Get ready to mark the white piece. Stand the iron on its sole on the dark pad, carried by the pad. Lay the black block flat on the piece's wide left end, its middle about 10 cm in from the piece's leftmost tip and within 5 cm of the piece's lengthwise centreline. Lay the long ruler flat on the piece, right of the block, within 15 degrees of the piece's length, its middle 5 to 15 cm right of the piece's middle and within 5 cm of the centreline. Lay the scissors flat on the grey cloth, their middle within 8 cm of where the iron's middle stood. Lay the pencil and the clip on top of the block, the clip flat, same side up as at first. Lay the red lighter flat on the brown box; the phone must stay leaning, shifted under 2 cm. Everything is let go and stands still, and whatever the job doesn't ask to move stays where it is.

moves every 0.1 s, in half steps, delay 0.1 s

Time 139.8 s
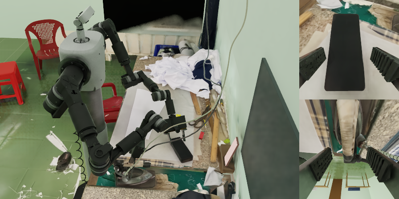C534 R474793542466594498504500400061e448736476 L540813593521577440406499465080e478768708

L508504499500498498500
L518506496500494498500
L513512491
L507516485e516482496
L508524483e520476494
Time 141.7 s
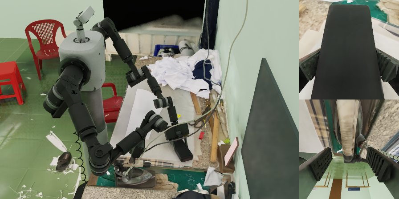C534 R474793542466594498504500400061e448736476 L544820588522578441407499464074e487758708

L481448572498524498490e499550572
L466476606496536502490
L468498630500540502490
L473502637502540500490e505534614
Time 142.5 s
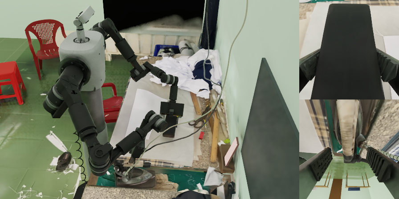C534 R474793542466594498504500400061e448736476 L529810630487577437402498519074e489769744

L470500631502544500490e497502573
L470500631500544500490e494500565
L466498624498546500490
L466502628502548500490
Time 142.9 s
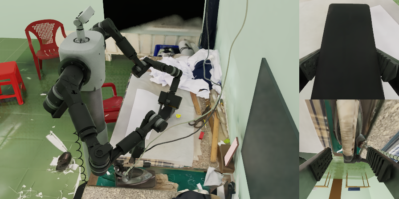C534 R474793542466594498504500400061e448736476 L521809657466576445415499552074e490768760

L468504630502550500490
L470506629500552500490e500488542
L468508628500552500490e497492534
L466508624500552502490
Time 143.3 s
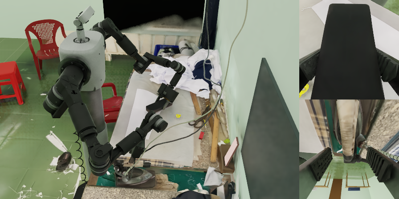C534 R474793542466594498504500400061e448736476 L513810684447576463442499581074e491764771

L464508626502554500490
L466508626502556500490
L464508628502556500490e489496537
L464508628502554500490e482504542
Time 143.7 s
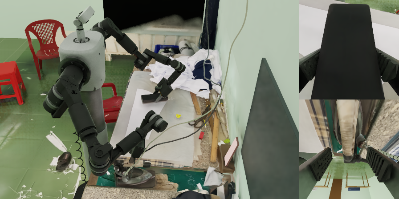C534 R474793542466594498504500400061e448736476 L504812714436576492486499599074e490761781

L466520610500542500490
L471530597502530500490
L478534568502514502490
L488536539
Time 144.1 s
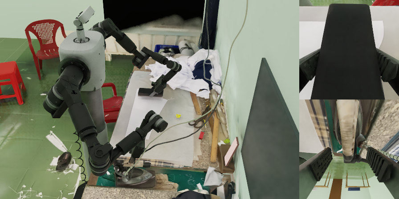C534 R474793542466594498504500400061e448736476 L499816732436576506509500600074e486762788

L494528517e482518504
L496516504e487518495
L498508498
hold
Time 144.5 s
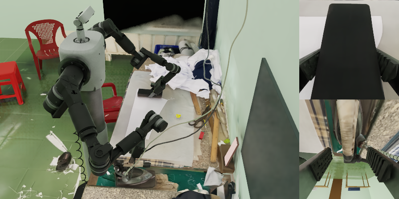C534 R474793542466594498504500400061e448736476 L497821735435576507510499600074e483764790

hold
hold
L500498500500500500514
L500498500500500500507
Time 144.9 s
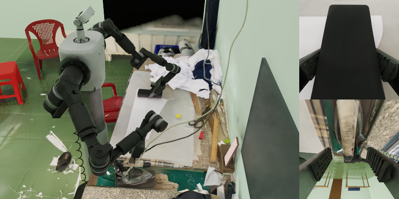C534 R474793542466594498504500400061e448736476 L497821736435576507510500599074e483764790

L500500500500500500505
hold
hold
hold
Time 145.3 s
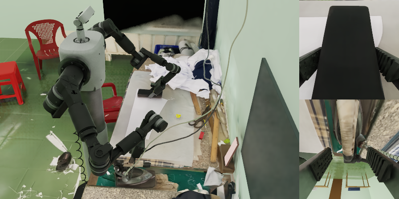C534 R474793542466594498504500400061e450736477 L497821736435576507510500599081e484764789

R508494523 L514484499
R517488547 L528466495
R530480586 L540454496
R541472611 L544448498500498498500
R554478623503486494493 L545442508499486492500
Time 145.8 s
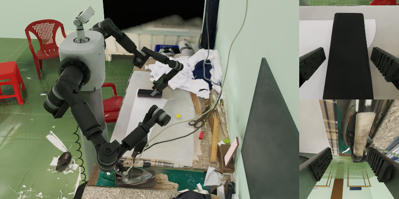C534 R479790553465594499502499400061e457738485 L503813735435576507510500600081e487761789

R560488625505474487493 L544436520501478488500
R570500618506462479500 L541436530501474488500
R581508611507454473500 L541436530501472488500e495480533
R597516587511456471500 L533450525499478490500e494488523
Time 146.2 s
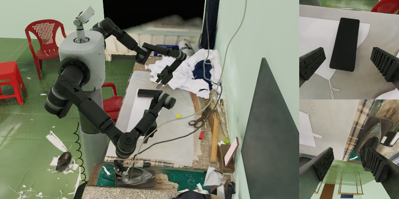C534 R492789576477597495523501403055e472740504 L512801739440580497494499600081e489755793

R609520568513458469500 L524464516499484492500
R619524543515464468500 L511482511500492496500
R624526532517468468500 L505494506
R623526524517470470500
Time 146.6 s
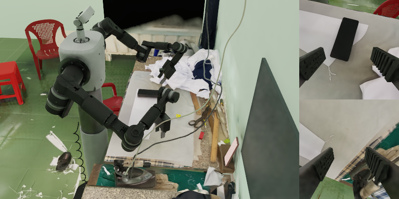C534 R520794591505600505555501416055e477739513 L515794742444583492484499599081e488753796

R623528524517470470500
R624530514517470472500
R621530506518472474500
R621532486518476476500
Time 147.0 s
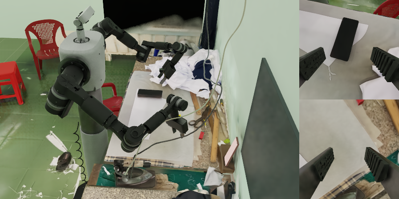C534 R544799595522596519572498430055e477740513 L515794742444583492484499599081e488753796

R620534472516478478500
R610534455514482483500
R602532448515484487500
R593530445515488489500
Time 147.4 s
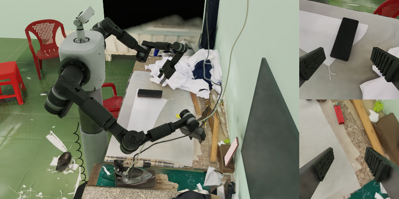C534 R569805588532588535582492444055e476743514 L515794742444583492484500599081e488753796

R587528447513490491500
R573528461510492495500
R562526476508496497500
R533522493
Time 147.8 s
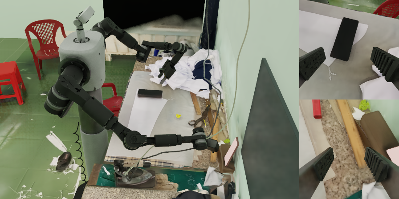C534 R586814577533583545587492451055e479744522 L515794742444583492484500599081e488753796

R510512503
R502506502
hold
hold
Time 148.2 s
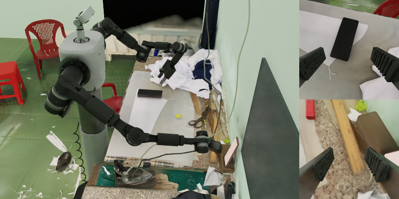C534 R588815579533582546587492451055e481743526 L516794742444583492484500599081e488753796

hold
hold
R507520493500506498500
R515540489500510498500
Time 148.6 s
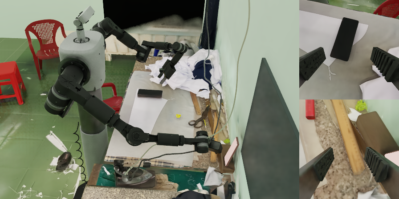C534 R589815578534582546586492450055e481743527 L516794742444583492484500599081e488753796

R514542497500508500500
R511536507
R507522509
R503512510
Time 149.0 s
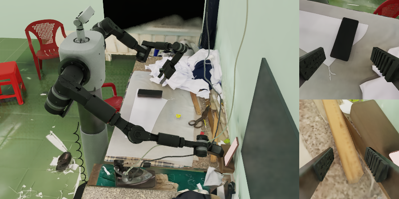C534 R592821578537582544584491447055e482743532 L516794742444583492484500599081e488753796

R502504504
hold
hold
hold
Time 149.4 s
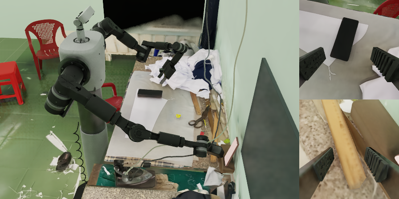C534 R592822579537582544584491446055e483743534 L516794742444583491484500599081e488753796

R500502500
R500504500
R500504500
R500506500
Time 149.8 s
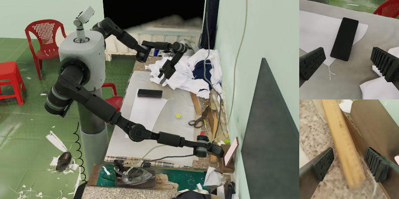C534 R592823579537582544584491446055e483743534 L516794742444583491484500599081e488753796

R500506502
R500506502
R500504500
R500504500
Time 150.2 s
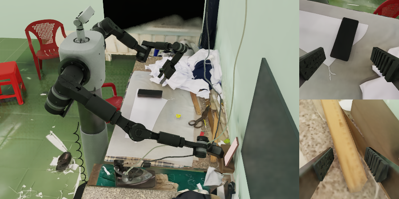C534 R592824579537582544584491446055e483742535 L516794742444583491484500599081e488753796

R500504500
R500500500
hold
hold
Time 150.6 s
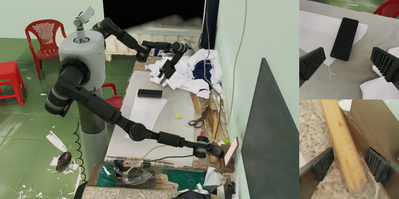C534 R593824579537581545584491446055e483742535 L516794742444583491484500599081e488753796

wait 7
R486500503500492502500
R474500506500484504500
R470498505500482504492
R469498507500482504492
R470500505500484504493
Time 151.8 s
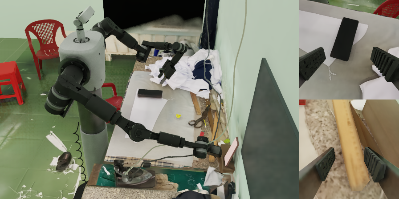C534 R588824580530582548590493456049e483742535 L516794742444583491484500599081e488753796

R472500505500486504495
R484500502500492502460
R496500500500498500460
R500500500500500500466
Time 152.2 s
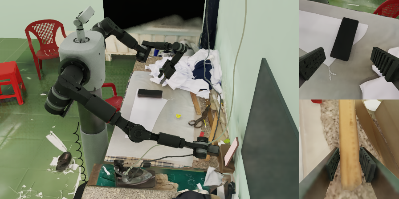C534 R583823581525583551593495463034e483743533 L516794742444583491484500599081e488753796

R500500500500500500466
R500500500500500500466
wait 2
R486498505500496500490
R473496509500492500490
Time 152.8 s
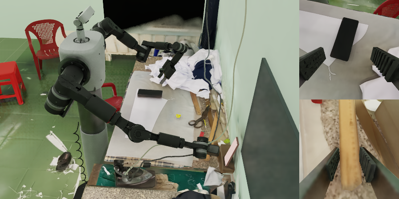C534 R583823581524583551593495464034e482743532 L516794742444583491484500599081e488753796

R474474504
R482446504
R472430505
R459426508
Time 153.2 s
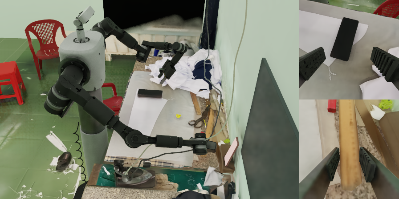C534 R578816583522583552594496466034e478746524 L516794742444583491484500599081e488753796

R421460518498494498490
R390492531498492498490
R374510532498492500490
R372510532500492500490
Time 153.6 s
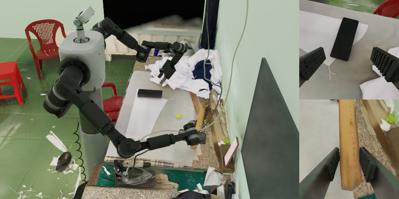C534 R557808590521583552595495469034e469751509 L516794742444583491484500599081e488753796

R375510534500494500490
R373510534498494500490
R373508536500492498490
R375506536500492500490e453524468
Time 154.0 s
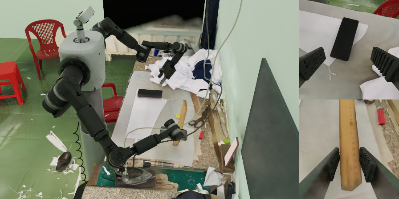C534 R532809598520582553596494473034e458755499 L516794742444583491484500599081e488753796

R373508536500492500490e458524476
R375506540500494500490
R373510538500494500490
R373510540500492500490
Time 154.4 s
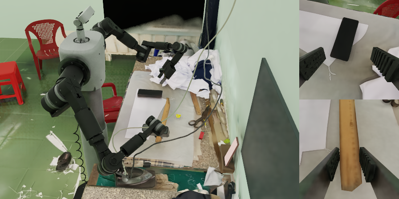C534 R510810605518583554597494476034e451759494 L516794742444583491484500599081e488753796

R391532535500494502490
R410552529
R438552520e480514498
R457542512e492502497
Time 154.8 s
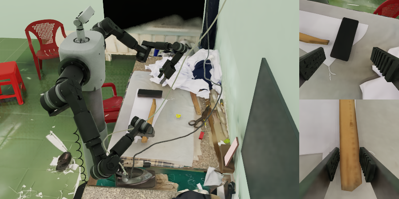C534 R489817611516583554598495479034e444764493 L516794742444583491484500599081e488753796

R480526504
R494516501
R498506500
R500502502e508494499
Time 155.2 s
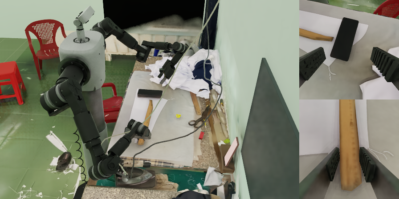C534 R486822612516582554598494480034e443764493 L516794742444583491484500599081e488753796

Re508492499
hold
hold
hold
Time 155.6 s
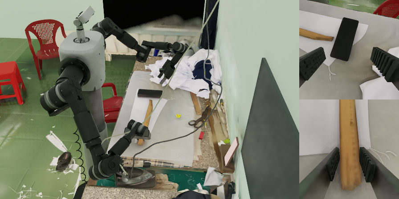C534 R485822612516582554598495479034e443764492 L516794742444583491484500599081e488753796

R500498500500498500515
R500498500500498500515
R500500500500500500511
hold
Re506492497
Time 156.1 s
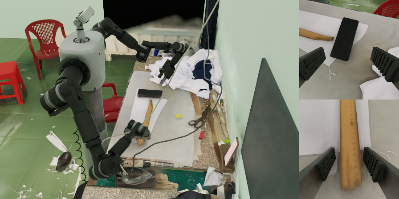C534 R485823612515582554598495480049e443764492 L516794742444583491484500599081e488753796

Re506492497
hold
hold
hold
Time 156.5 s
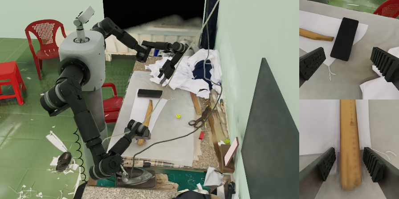C534 R485822612515583554598495480049e444763492 L516794742444583491484500599081e488753796

R500474500500500500495
R502448500500500500495
R545442506502504498500
R585448510502508498500
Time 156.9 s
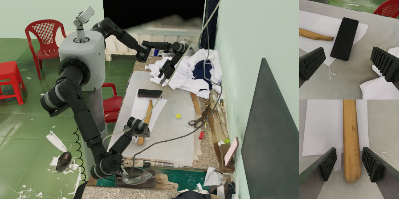C534 R487816612515583554598496479045e448760493 L516794742444583491484500599081e488753796

R612468513504510500500e555472525
R624486516506512499500e551478533
R628494512504512498500
R624494516504512500500
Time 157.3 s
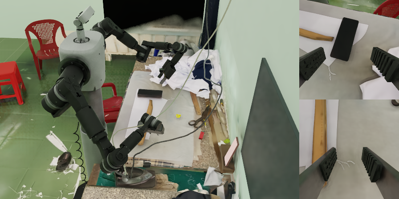C534 R512812614520581555596496471044e457756499 L516794742444583491484500599081e488753796

R622494518504512500500
R622494518504512500500
R622494518506512501500
R624492518506512499500
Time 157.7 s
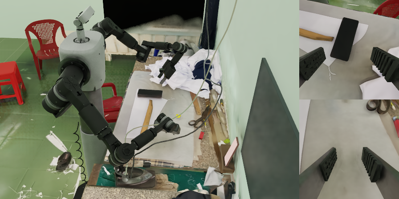C534 R534812617523580555593497464044e464756509 L516794742444583491484500599081e488753796

R624494518504512500500
R623494520504510502500
R623492520506512501500
R623490520506512499500e544478598
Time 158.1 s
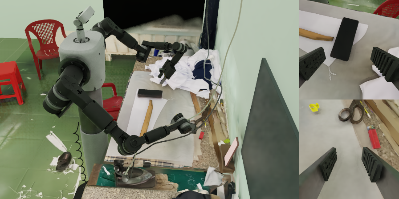C534 R563812619528578555589499455044e474754526 L516794742444583491484500599081e488753796

R598502521504508500500
R577512523504506502500
R542514514
R515508511
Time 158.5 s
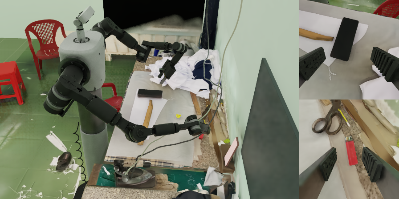C534 R578814622531577555588500452044e480750541 L516794742444583491484500599081e488753796

R504506504
hold
hold
hold
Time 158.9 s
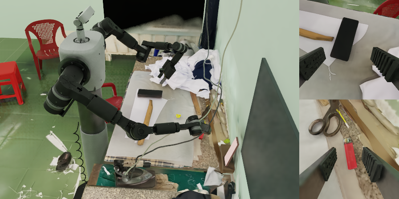C534 R579815622530577556587500452044e481749544 L516794742444583491484500599081e488753796

R505520508500506500500
R507544513500512500500
R506544520500508500500
R506538522
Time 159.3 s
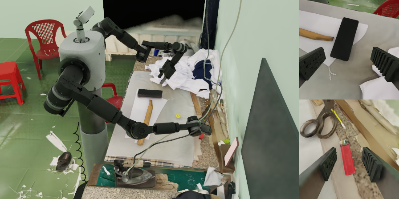C534 R582819624534577554585499447044e481750547 L516794742444583491484500599081e488753796

R506522520
R503510514
R503502506500500500460
R500500502500500500460
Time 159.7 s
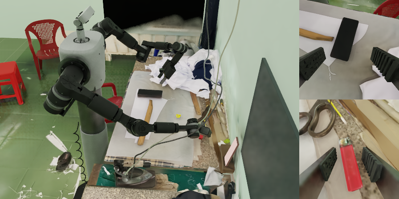C534 R582824627534577554585500447037e481750552 L516794742444583491484500599081e488753796

R500500500500500500471
R500500500500500500477
R500500500500500500477
R500500500500500500477
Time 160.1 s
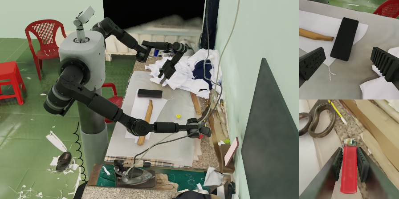C534 R582824627534577554585500447023e481749552 L516794742444583491484500599081e488753796

R500474500
R502446498
R517440466500524498490
R532450433500548498490
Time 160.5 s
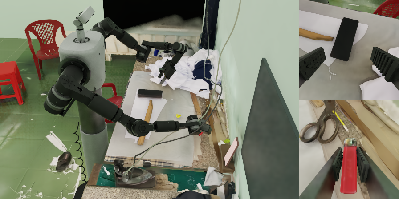C534 R582817627536577553582502443023e481749549 L516794742444583491484500599081e488753796

R534474412498554498490
R535488408498558498490
R534492412498558498490
R534492414498558498490
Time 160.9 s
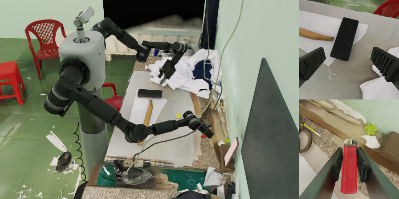C534 R591812608557577530545501411023e480748537 L516794742444583491484500599081e488753796

R538490414498560498490
R542492416498560498490
R556502436500540500490
R566512459500520500490
